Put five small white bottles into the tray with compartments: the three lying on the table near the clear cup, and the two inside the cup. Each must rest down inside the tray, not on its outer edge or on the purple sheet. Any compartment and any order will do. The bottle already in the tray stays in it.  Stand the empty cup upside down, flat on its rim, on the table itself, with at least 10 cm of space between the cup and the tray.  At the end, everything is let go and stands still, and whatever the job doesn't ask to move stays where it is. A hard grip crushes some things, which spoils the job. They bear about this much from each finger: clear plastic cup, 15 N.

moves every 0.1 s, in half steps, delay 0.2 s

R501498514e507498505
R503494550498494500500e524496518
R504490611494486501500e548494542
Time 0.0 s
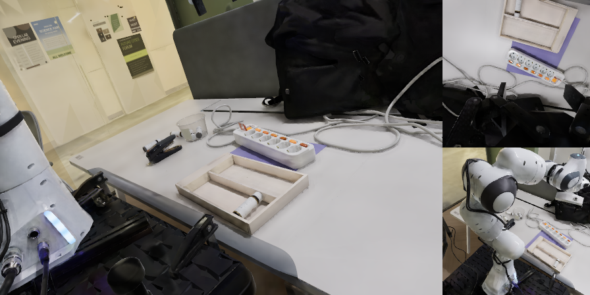C523 R499499414512599509422504562089e387408357

R499486685492478501500e574492574
R480490758488472502500e596496613
R482496704491480504500e579498598
R456506742489476504500e581508623
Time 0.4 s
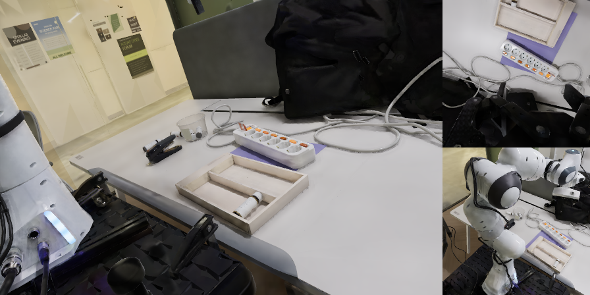C523 R497497434513599508415507553089e392408362

R416516779489470506500e576520649
R426512721491476506500e556520620
R375526763491472508500e551534645
R323544780492468510500e537550662
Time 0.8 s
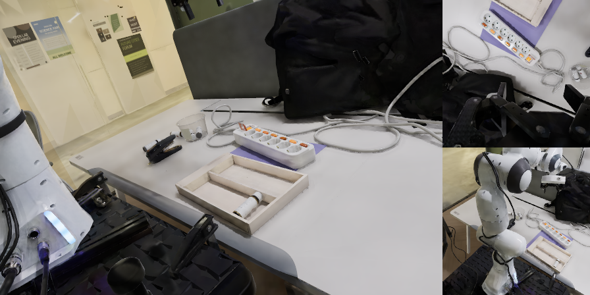C523 R486499472512599505408509538089e401409379

R358534715494476509500e524544630
R308548728492472510500e504558648
R275558716492470510500e487570651
R330542659493478507500e487558616
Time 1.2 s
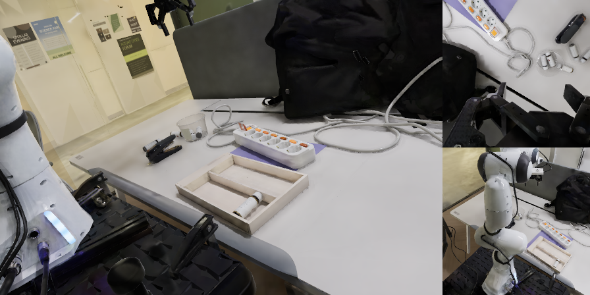C523 R459505507507600504403506522089e404414397

R300552652493478507500e474566616
R298554628494480509500e468570605
R301550611494482509500e465568596
R342540581493486507500e471558574
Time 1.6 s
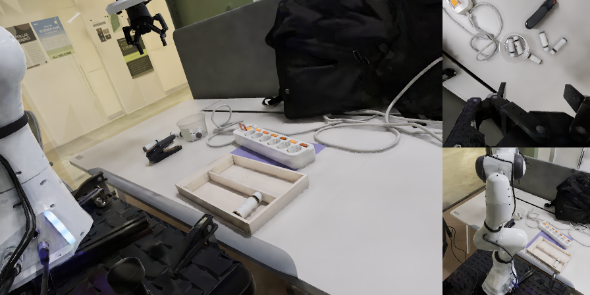C523 R427513531503600503400503507089e400422413

R414522550495494505500e485540550
R472506525
R502494512
R505492505
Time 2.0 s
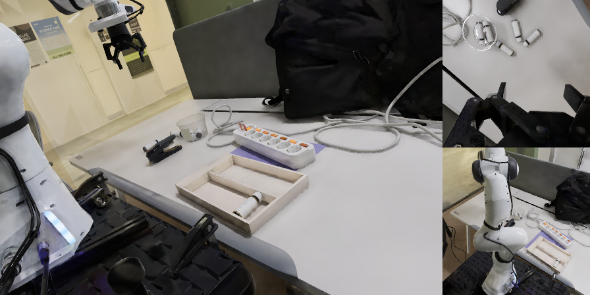C523 R406520540501600501400501499089e396428421

R503492504
R498496502
hold
hold
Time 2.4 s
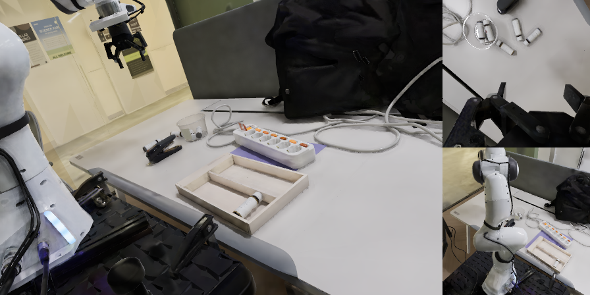C523 R407518541501600501400501500089e397429423

hold
hold
hold
hold
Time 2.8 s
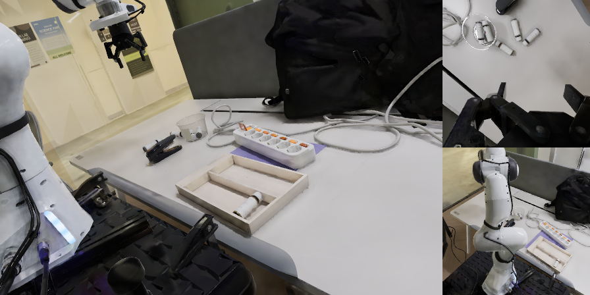C523 R407519541500600500400500501089e397430423

hold
R498506498500502500500e500498498
R495524495500512500500e500500500
R492554489500524500500e498502502
R487588484500536500500e496502503
R484618477502546500500e494504503
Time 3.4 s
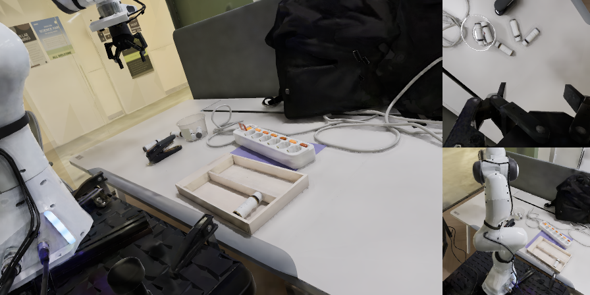C523 R407520541500600499400500506089e397430424

R478638467504554499500e492502503
R474646456504560499500e490502502
R472644444504564497500e490500500
R472636434504564497500e489498498
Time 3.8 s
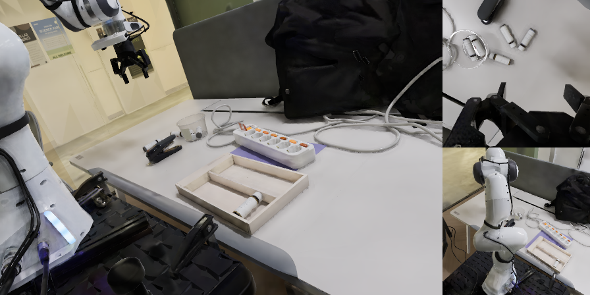C523 R404539538499600498405500532089e396432426

R475620431504560497500e489494496
R482602432504552497500e491492494
R485578440506542497500e490492492
R490550455506528497500e492490489
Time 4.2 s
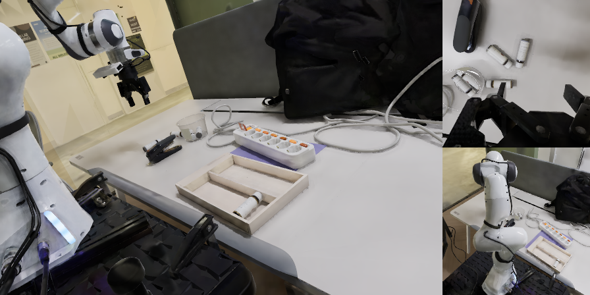C523 R400560529499600498420500561089e396434428

R495524470506516497500e494488489
R499506482504508497500
R500498488
R500496490
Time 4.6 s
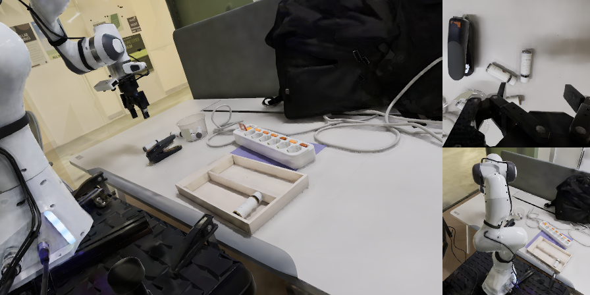C523 R399567525499600498429500570089e395434428

R500496490
R500496490
R500494490
R500494490
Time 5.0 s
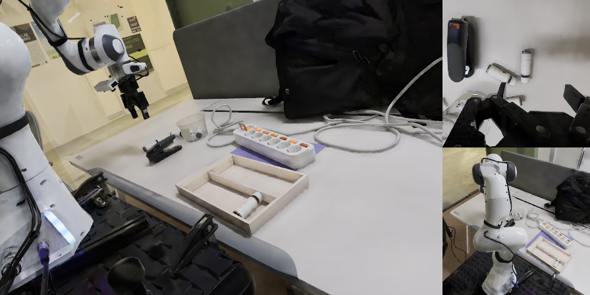C523 R399567525499600499429500571089e395434428

R503492491
R503494493
R506496497
R506500499
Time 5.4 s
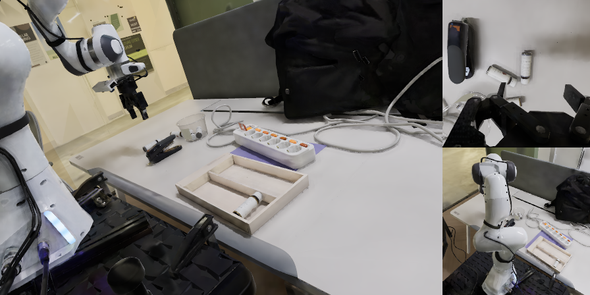C523 R398566524499600500429499571089e395433427

R506502501
R503502504
R501502504
R501502504
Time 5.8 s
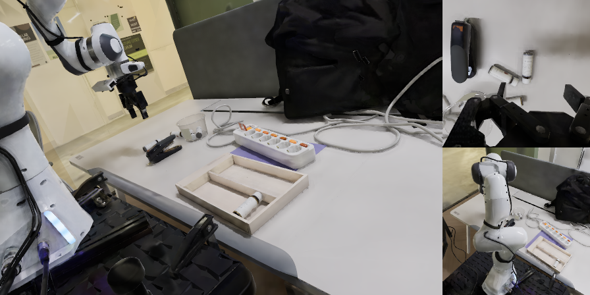C523 R399566523500600500429500570089e395433426

R501502504
R501502504
R501502504
R501502504
R501502504
R501502504
R499502504
R499502504
R499502504
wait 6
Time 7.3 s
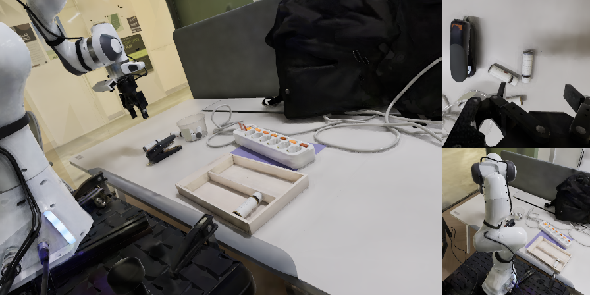C523 R399566524500600500429500570089e395433427

hold
hold
R500522498500500500461
R502544498500500500461
R502570500500500500464
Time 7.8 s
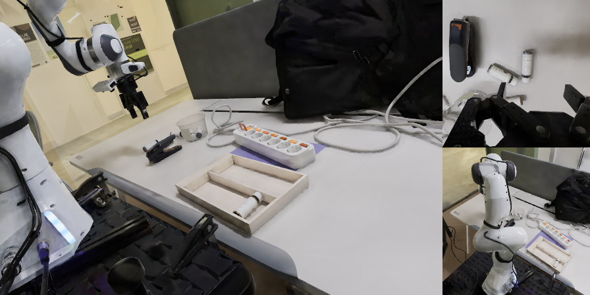C523 R399566524500600500429500570086e395434428

R503590504502500500474
R501592506502500500483
R501594508502500500492
R502594510
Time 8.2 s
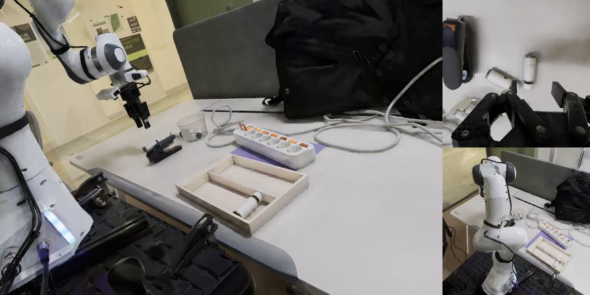C523 R399577523500600499429501570050e395438431

R502576510
R502566510
R502560510
R502538510
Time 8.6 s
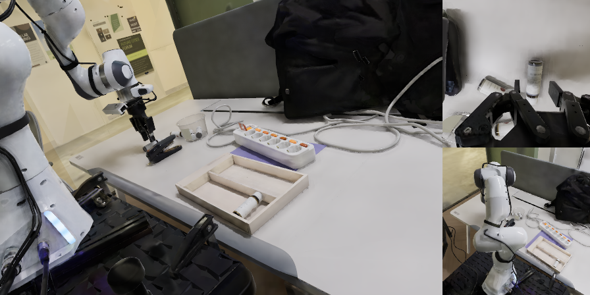C523 R399590523500600499429501570050e395446436

R502522510
R503508508
R503500508
R503498504
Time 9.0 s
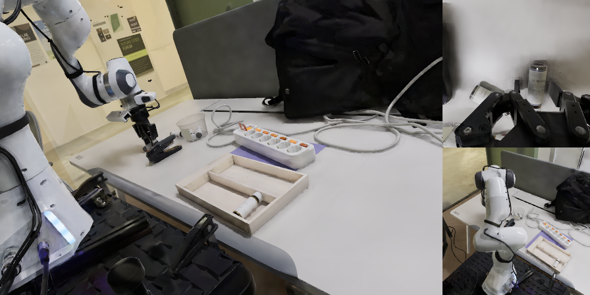C523 R399595523500600499429501570050e395449439

R503498504
hold
hold
R502500500500500500460
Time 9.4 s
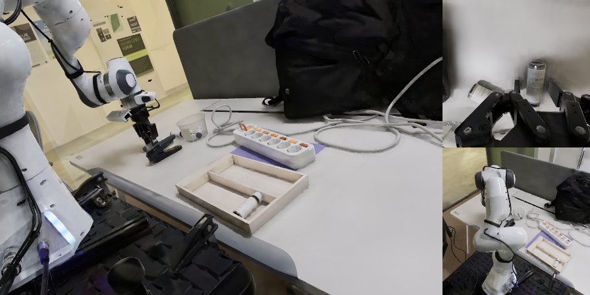C523 R399595524500600500429500570050e395450439

R502500498500500500460
R500500498500500500460
R500500498500500500462
R500500498500500500471
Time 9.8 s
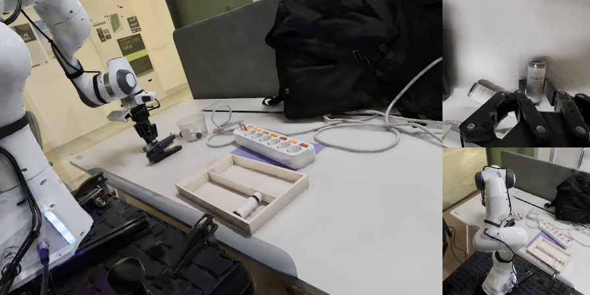C523 R399595524500600500429500570029e395450439

R500500498500500500477
R500500498500500500477
R500500498500500500477
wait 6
R500464498
R500430498
R499382496
R501346492
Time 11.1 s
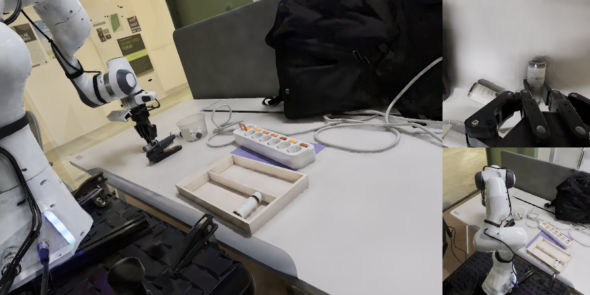C523 R399593525500600501429500570024e395447438

R499338484
R500346478
R499394474
R499440472
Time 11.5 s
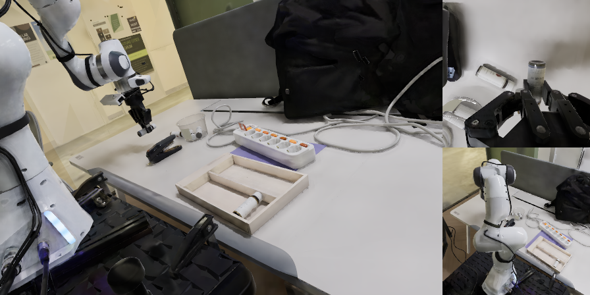C523 R399573527500600503429498570024e395439432

R499474474
R500492480
R501492484
R500490488
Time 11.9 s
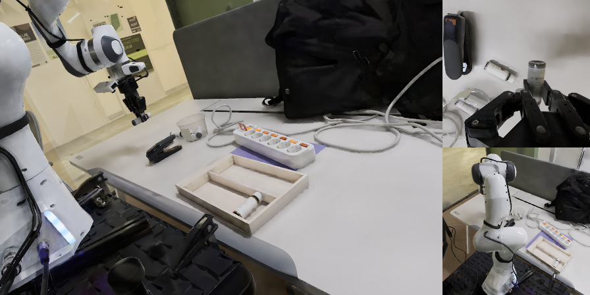C523 R399567525500600502429499570024e395434427

R501488492
R501488494
R499490496
R500494498
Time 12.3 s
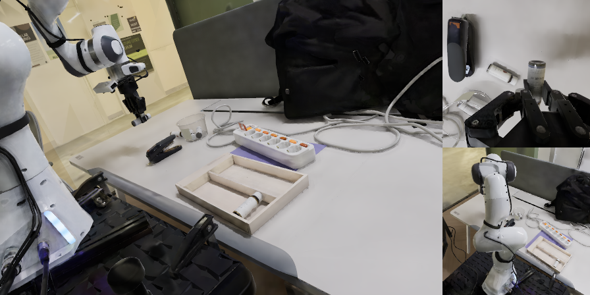C523 R399567524500600500429500570024e395433427

hold
hold
hold
hold
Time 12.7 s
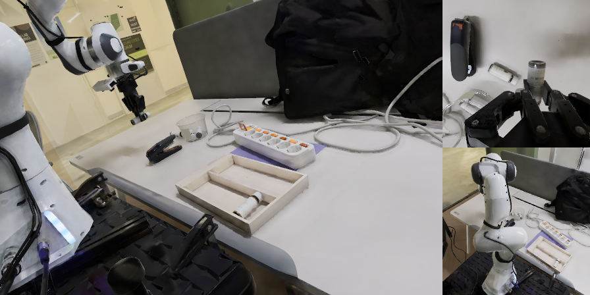C523 R400566524500600500429500571024e395433426

R504502501e502500502
R516502497e508500499
R535500494500494500490e514498498
R558500485500490500490e523494494
R582498479500486502490e532490488
R602496469500482502490e540486483
R619496460502480502490e545484478
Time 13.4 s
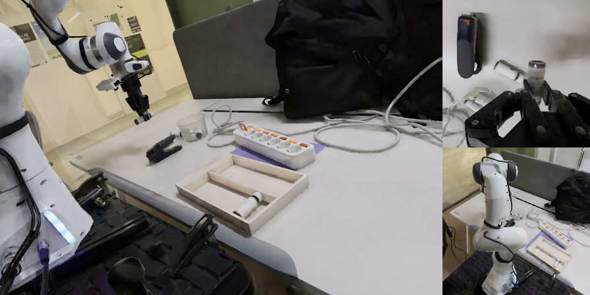C523 R407566522500600499428501570024e398432426

R631494450502478502490e548480473
R641494438504474501490e551478466
R648494429504472501490e554478462
R653494415504472501490e555476455
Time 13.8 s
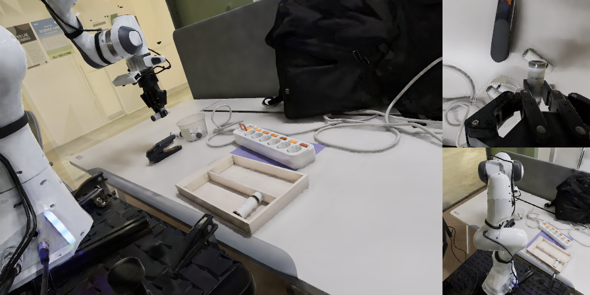C523 R427566514500600498423502563024e405430423

R655494403504470501490e554476452
R655494391506468501490e553474446
R651492379506466501490e550474440
R647492368506466501490e545472437
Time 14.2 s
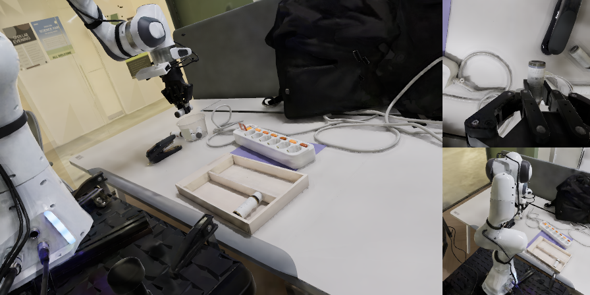C523 R453565499500600497415502553024e414427416

R639492359506466501490e541472434
R630492352506466501490e536474430
R619492346508466501490e532474429
R607492340508466501490e526474428
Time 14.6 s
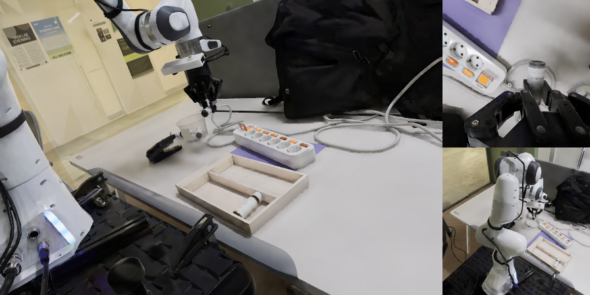C523 R476565476499600496408501540024e421424407

R593492339508466499490e519474427
R581490339508466499490e513476428
R567490344508466499490e508476431
R556490348508468499490e502478435
